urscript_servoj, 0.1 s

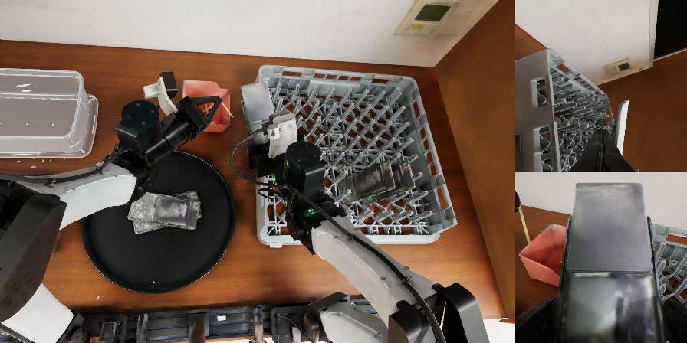R joints 19 77 32 24 4 -3, 386 -129 183, 91 24 -35, 28 -96 6, 73. L joints -24 105 50 50 20 -65, 440 -16 212, 71 -70 -7, -21 -31 93, 1. Camera 48 -12 760, 39 -15 -91, -3 -99 15
servoj([0.3242, 1.3431, 0.5511, 0.4250, 0.0747, -0.0521]) # right
rq_move(56) # right
servoj([-0.4127, 1.8382, 0.8720, 0.8812, 0.3440, -1.1374]) # left
rq_move(251) # left

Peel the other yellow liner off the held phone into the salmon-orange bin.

rq_move(108) # right
servoj([-0.4126, 1.8085, 0.8418, 0.8868, 0.3292, -1.1421]) # left
rq_move(255) # left
